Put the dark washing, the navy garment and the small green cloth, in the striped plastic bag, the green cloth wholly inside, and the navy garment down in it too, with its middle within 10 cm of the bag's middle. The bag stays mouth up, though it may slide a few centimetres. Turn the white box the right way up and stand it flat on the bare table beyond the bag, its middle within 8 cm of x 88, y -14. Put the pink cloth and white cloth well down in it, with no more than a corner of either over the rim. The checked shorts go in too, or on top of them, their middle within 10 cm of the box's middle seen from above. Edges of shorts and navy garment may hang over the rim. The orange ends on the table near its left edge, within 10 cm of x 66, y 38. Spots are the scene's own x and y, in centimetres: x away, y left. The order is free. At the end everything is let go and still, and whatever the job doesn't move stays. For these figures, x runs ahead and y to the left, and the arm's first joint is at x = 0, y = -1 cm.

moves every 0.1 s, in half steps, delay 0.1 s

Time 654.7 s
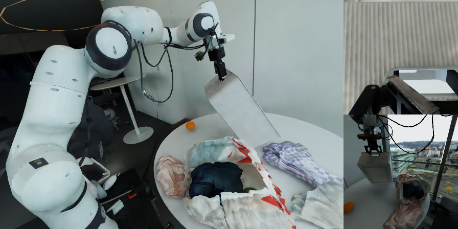C523 R557547432517599499513499599070e450490359

R398532496496500486517
R404520496499500488517
R401516493499500488517
R404516490498500486517
R418514488498500486517
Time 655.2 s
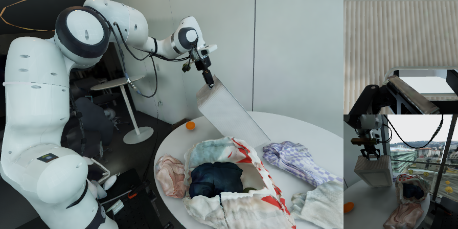C523 R542553435526596496513500599070e437480355

R415518491500500484517
R412522494499500482517
R416522493499502482517
R412528496499502482517
R412532496499502482517
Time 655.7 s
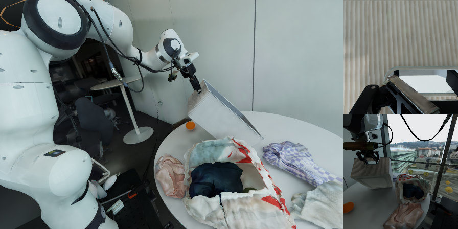C523 R526558436539592495512501599070e428473347

R417534497499502482517
R418540496499502480517
R419546498499502480517
R425546499499502480517
R437558498498504476517
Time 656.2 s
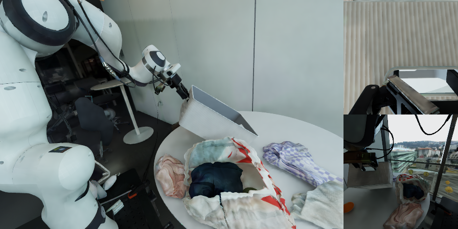C523 R512565437551586494512501599070e422470344

R452568498498504469517
R468568496498504469517
R491578496497504466517
R512586497497504464517
R525586500495504464517
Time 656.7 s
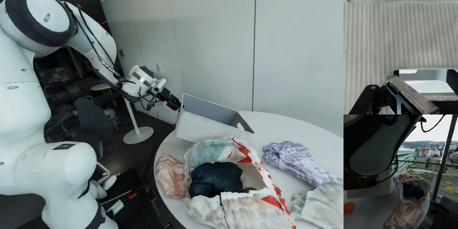C523 R501577437566575493511500599070e419470346

R533590502495504464517
R540590504496504462517
R545584505496506462517
R549584504496506460517
R550578508494506462517
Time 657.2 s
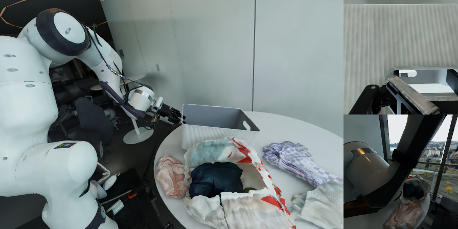C523 R501595436579560492510500599070e418477358

R551566512494506462517
R550556516495506466517
R548544518496504468517
R546532517497504472517
R544522518498504476517
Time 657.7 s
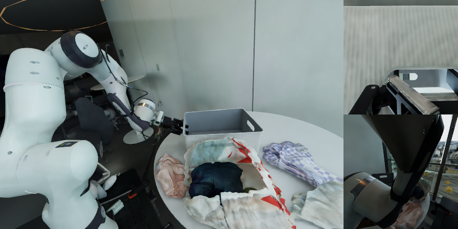C523 R504610435587547490511500599070e415487372

R539514517496504478517
R537508515497504480517
R535506516497502480517
R533506514497502482517
R532512512497502482517
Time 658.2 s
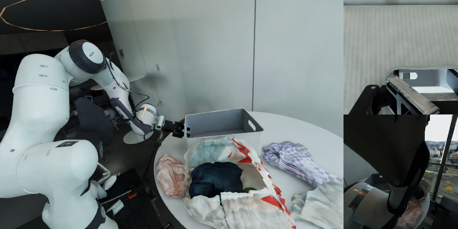C523 R505613435590543489512500599070e414492376

R530516511498502484517
R530516511498502486517
R528516511499502488517
R527518509499502490517
R527518509499502490517
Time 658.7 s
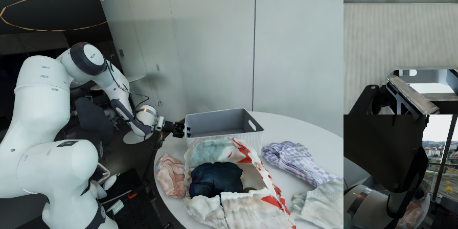C523 R506613435591539489512500599070e414493377

R525518510500502492517
R525518508500502492517
R525518508500502492517
R525518508500502492517
R525518508500502492495
R525518508500502492495
R525518508500502492495
R525518508500502492490
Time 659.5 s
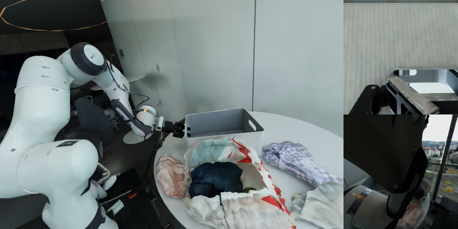C523 R506613435592539489512500599068e414494378

R525516510498502492500
R521510509498502494504
R514508507497502497505
R505506503
hold
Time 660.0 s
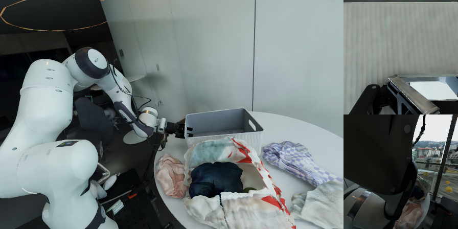C523 R510615437593535489512499599067e414497380

R495504497
R495504495
R495504495
R495504495
R495504495
R495504495
R495504495
R495504495
R495504495
R495504495
R495504495
R495504495
R495504495
R495504495
R495504495
R489500497499502502489
R483496496499502502488
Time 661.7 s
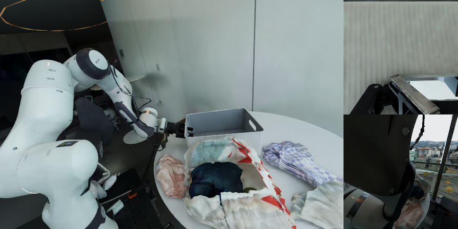C523 R510615437593535488513499599064e414498381

R463488499499502502488
R442480501
R422470502
R407462501
R400446497501500520516
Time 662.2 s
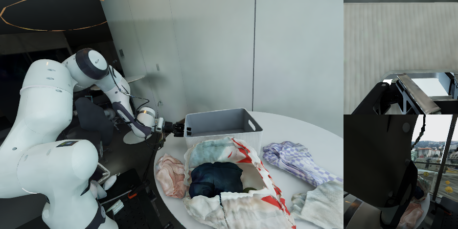C523 R505613439594534488513499599051e413497380

R400434491501500537516
R416426480502502549531
R433422472504500557521
R446432460497490550521
R453446448491478544514
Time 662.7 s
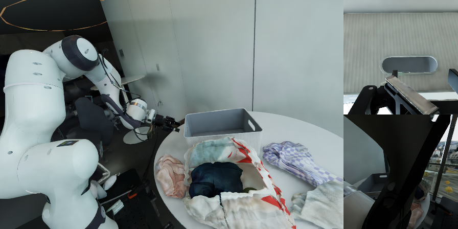C523 R491605443585551489513499599079e412486371

R455462437484466535500
R453474432479458530500
R457478429477454524500
R460478426477450523500
R466480424479450522500
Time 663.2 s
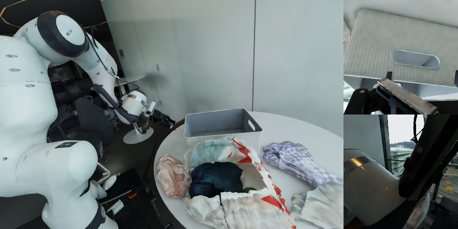C523 R486600437575566500489512599088e416475355

R470482425479450522500
R472482425479450522500
R473484427479450522500
R471484427479450522500
R471486429479448522500
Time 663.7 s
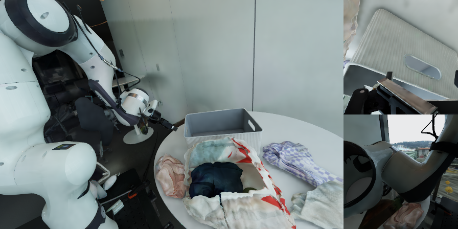C523 R484599429566574510462521590088e419469343

R469486429480448520500
R470486431480448520500
R470486431480450520500
R468486432481450522500
R466488432481452522500
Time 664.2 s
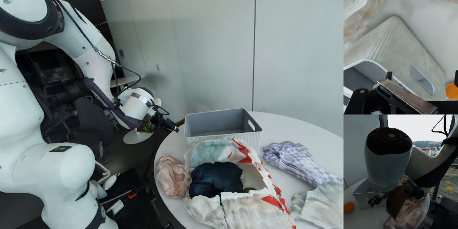C523 R482599418552583517432528568088e421466331

R464488435483452521500
R463488435483450521500
R463488437483450523500
R461488438483450523500
R460488440483450523500
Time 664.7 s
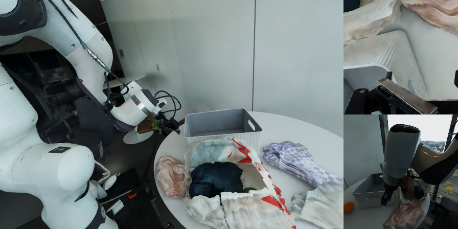C523 R481598410539590517415528544088e421465322

R456490441485450522500
R453492440483450523500
R451494440481450523500
R449494441482450525500
R451494445484450525500
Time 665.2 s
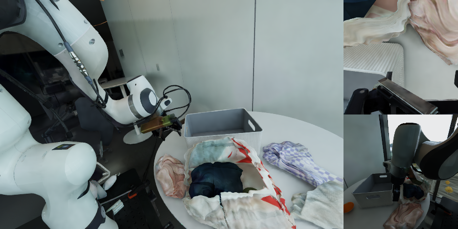C523 R480598401525596514404523514088e423464312

R451494445484450527500
R453496461490464523500
R454496465491466523500
R457496470493468520500
R459496471492470519500
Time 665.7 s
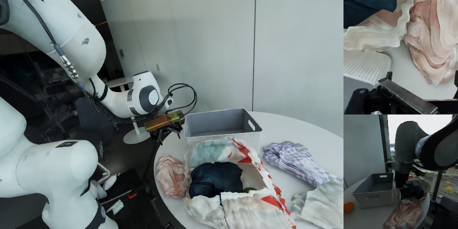C523 R477597392513599506402513485088e425466302

R466496480496478516500
R469494483496480516500e525516454
R469494485496480516500e526516458
R471494485494478518500
R471494483494478516500
